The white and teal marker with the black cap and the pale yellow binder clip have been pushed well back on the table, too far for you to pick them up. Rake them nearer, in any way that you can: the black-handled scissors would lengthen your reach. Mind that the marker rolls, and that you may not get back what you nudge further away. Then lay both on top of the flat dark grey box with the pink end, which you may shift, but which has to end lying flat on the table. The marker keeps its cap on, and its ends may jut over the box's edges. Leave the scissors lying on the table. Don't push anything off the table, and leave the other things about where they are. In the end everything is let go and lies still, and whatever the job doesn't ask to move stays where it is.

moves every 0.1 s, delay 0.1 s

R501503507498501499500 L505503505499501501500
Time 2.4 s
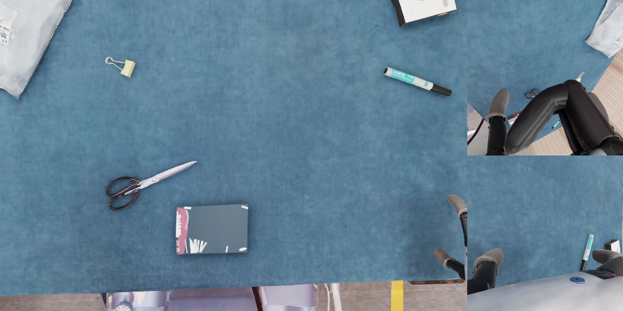C587 R603692223464581546495449586104e618624146 L390694223538581545491455589105e380622145

R502507514496502498500 L511505511498501502500
R504510523494504497500 L519508519496502503500
R505513529492505497500 L525510523495503504500
R504513529492504497500 L525510523496503504500
R504513529492504497500 L525510523496502503500
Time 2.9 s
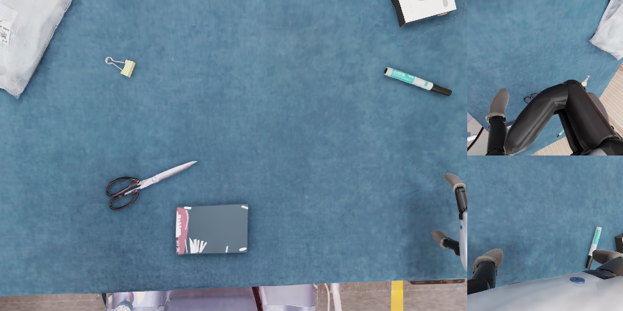C587 R605698233471587540498458591104e617623152 L396698230533586539496460591105e380622151

R504514530492505497500 L526511524495502504500
R504514532492505496500 L528511526495503504500
R501509520495503498500 L519507516497502501500
R500509520495504499500 L519507516497502501500
R504514526492505497500 L521511521495502504500
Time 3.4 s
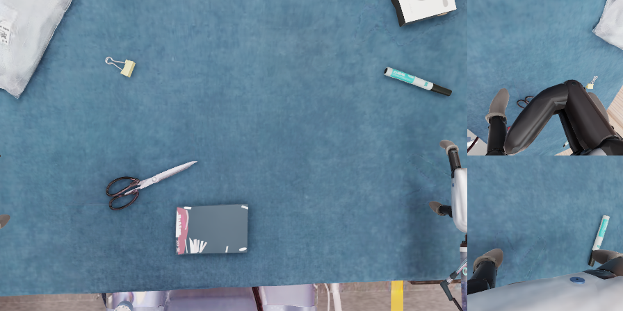C587 R607705247481594529503471596104e614622163 L407703242527591531502468595105e383625162

R502514532492505497500 L529510525495504504500
R501509520495503499500 L520506515497502502500
R499510520494503499500 L519507516497502502500
R504514526492505497500 L521511521495502504500
R500515532492505498500 L528511526495503504500
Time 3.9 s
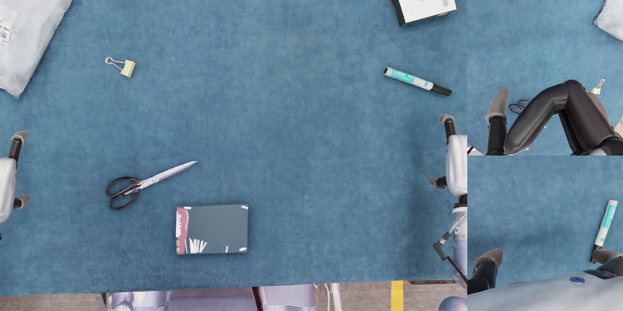C587 R610711261489598518509483598104e609623174 L417708252521595522509476597105e388626172

R499510519495503499500 L519506516497502502500
R499511519495503499500 L519507515497502503500
R504516525493504497500 L521510521495502505500
R500516531492504498500 L530511525495503504500
R497512518495502499500 L519506516497502502500
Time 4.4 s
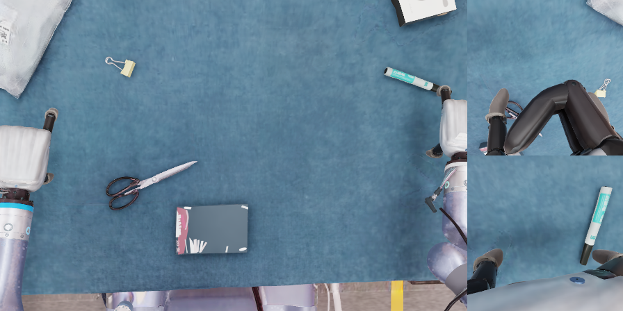C587 R612717272495600508514492599104e600626185 L426712261515598515513483598105e395627182

R497511517496502500500 L519507515497502502500
R503515521494503498500 L520510521496502504500
R500516527494503498500 L529511524495503504500
R495513516496502500500 L520507515496502502500
R493509509498501501500 L520508515497502502500
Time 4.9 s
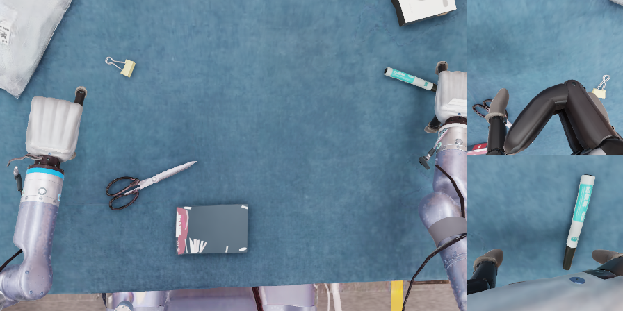C587 R612723284499600499519501598104e586635194 L437717272509599507518491598105e407629193

R499507508498501500500 L521512521496502504500
R499507510498501500500 L529513523496503504500
R496507505 L520508514497502502500
R492505501 L517507511498502501500
R498501500 L515508514498501502500
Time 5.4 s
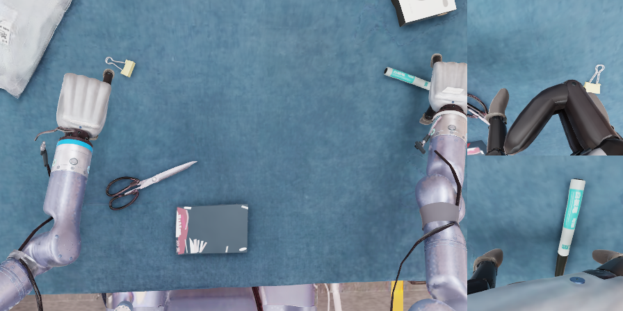C587 R613725287499600497521503598104e578643195 L444721280504600502520497598105e418631198

L518508513497502502500
L516508510497502502500
L511506508
L509505506
L507504504499501501500
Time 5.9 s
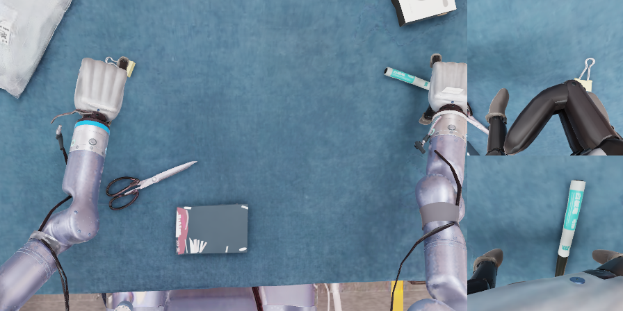C587 R613725288499600497521503598104e577643195 L451725287501600499522501598105e428634201

L507503504
L507503504499501501500
L506503504
L507503504
L505503503499500501500
